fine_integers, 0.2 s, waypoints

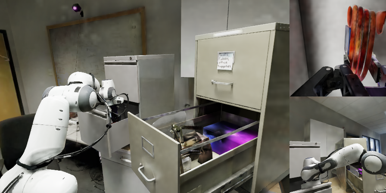R 673 284 186, 13 -2 -99, 17 98 0, 30. Camera -190 -546 674, 81 53 -23, 54 -84 -4
67289,28408,18596,2625,30000,-164,3043

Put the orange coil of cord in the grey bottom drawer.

67245,28341,18533,2612,30057,-245,6518
